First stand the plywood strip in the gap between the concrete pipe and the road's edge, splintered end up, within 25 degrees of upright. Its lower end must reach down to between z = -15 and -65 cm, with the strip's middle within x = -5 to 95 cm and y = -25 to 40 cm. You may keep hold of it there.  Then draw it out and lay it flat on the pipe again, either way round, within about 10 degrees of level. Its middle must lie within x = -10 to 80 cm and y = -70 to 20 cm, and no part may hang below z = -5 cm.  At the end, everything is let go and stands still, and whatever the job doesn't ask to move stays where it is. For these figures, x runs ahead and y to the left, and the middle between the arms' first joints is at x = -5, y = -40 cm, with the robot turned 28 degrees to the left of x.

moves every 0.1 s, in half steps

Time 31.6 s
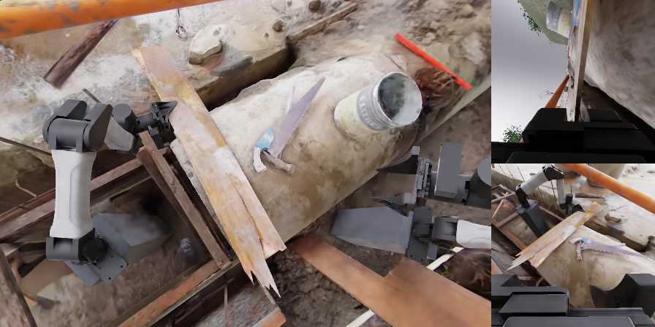C574 R593624273431567526535499594073 L457696360590507542502598479004

L505526484492506496496
L507526484492506496496
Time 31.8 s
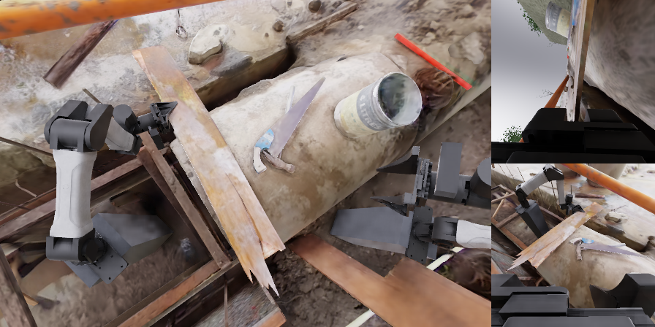C574 R593624273431567526535499594073 L457696360590507542502598480004

L507528484492506496496
L505532484490506499496
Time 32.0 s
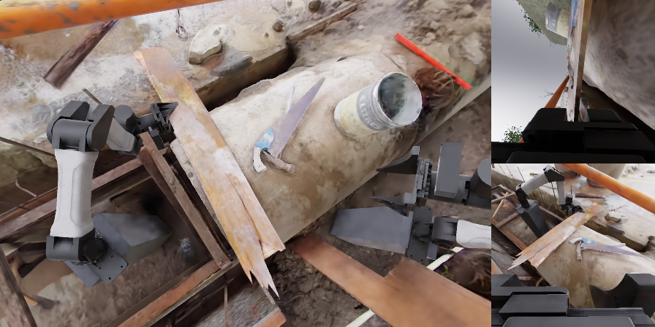C574 R593624273431567526535499594073 L457698360591507542502598480004

L505526484490506499496
L505520484490506499496
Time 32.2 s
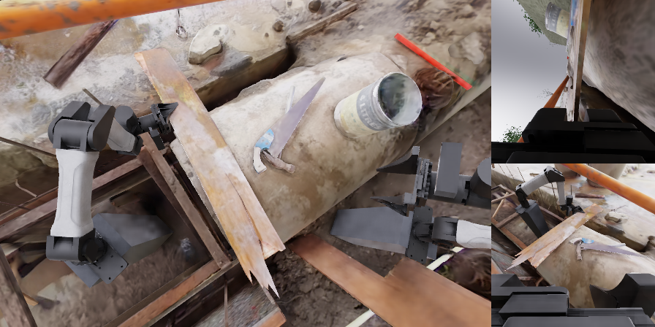C574 R593624273431567526535499594073 L457698360591507542502598479004

L505518484492504498496
L505520484490504499496
L503518484490504499496
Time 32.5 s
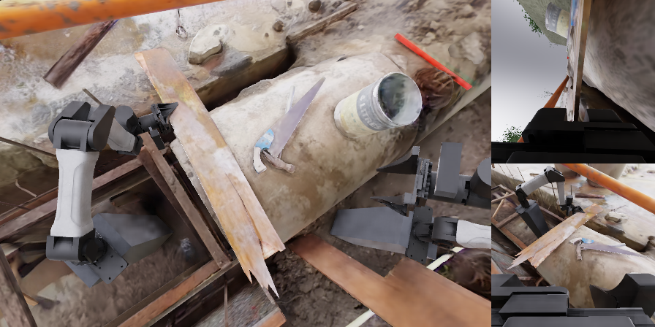C574 R593624273431567526535499594073 L457698360591507541502598479004

L503518484492504498496
L505518484492504498496
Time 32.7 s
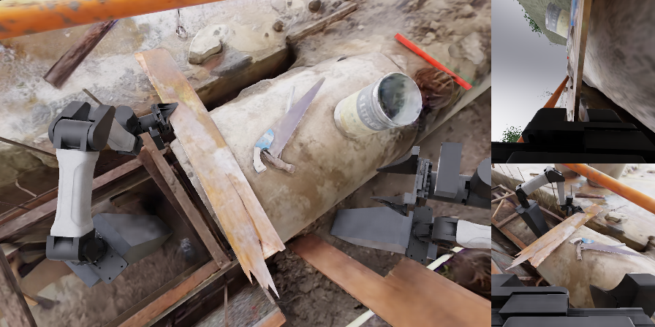C574 R593624273431567526535499594073 L457699360591507541503598479004

L503516484492504500496
L505512486494504500496
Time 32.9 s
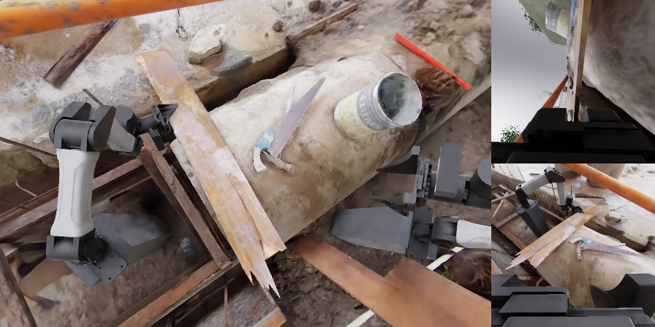C574 R593624273431567526535499594073 L457699360591507541503597478004

L505508488496504500496
L505508488496504500496
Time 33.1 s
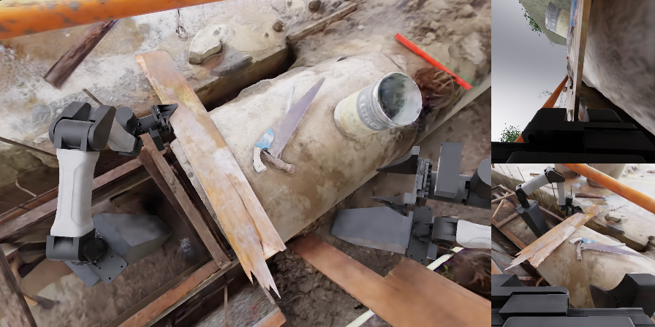C574 R593624273431567526535499594073 L457700359591507541503597478004

L505508490496504500496
L506508492496504500496
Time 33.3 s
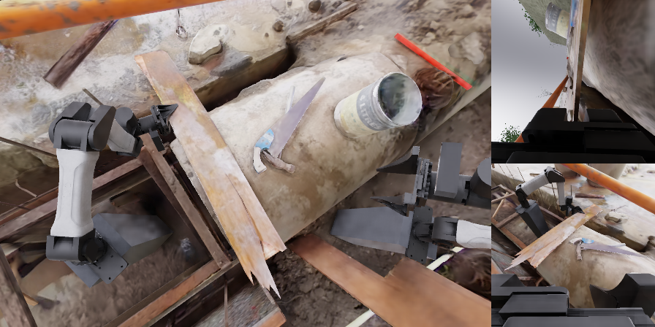C574 R593624273431567526535499594073 L457700359591507541503597478004

L504508494
L502508494
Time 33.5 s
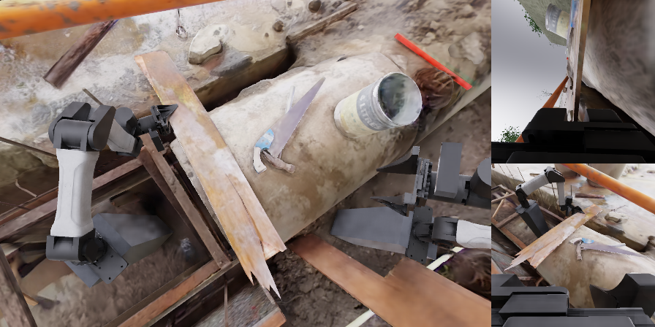C574 R593624273431567526535499594073 L457699359591507541503597478004

L502508496
L502508496
L502508496
L502508496
L502508496
L500506498
L500506498
L500506498
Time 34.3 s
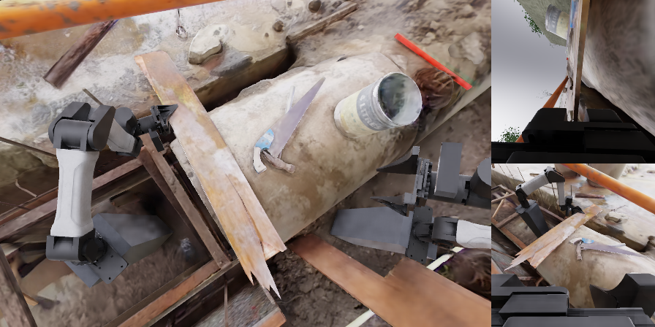C574 R593624273431567526535499594073 L457699359591507541502598478004

L500506498
L500506498
L500506498496500500527
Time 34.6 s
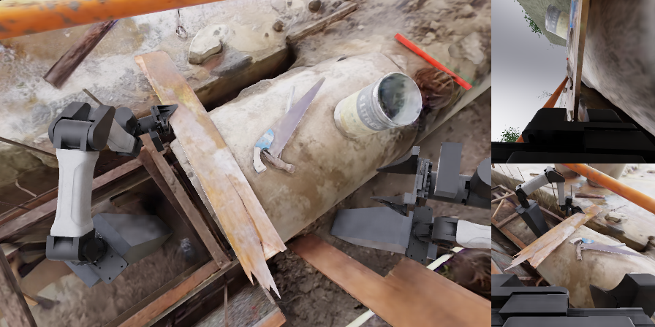C574 R593623273431567526535499594073 L457700359591507540502597478006

L500508496494500500527
L498504498496500502540
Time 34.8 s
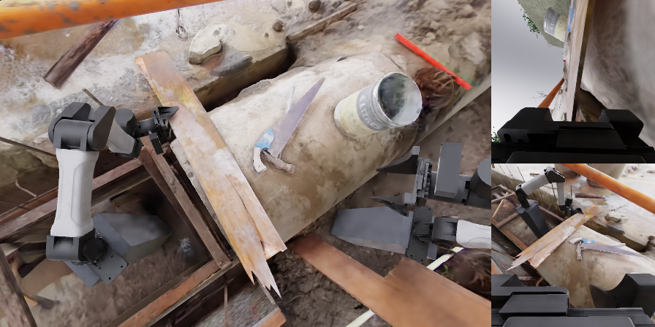C574 R593623273431567526535499594073 L457703355593510536502595470035

L493482518508494504533
L491474525514492503523
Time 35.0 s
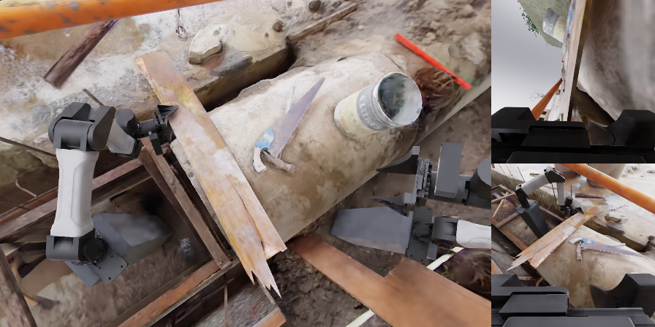C574 R593623273431567526535499594073 L458705355593511536501595468061

L491468527516492503500
L471466516516492503500
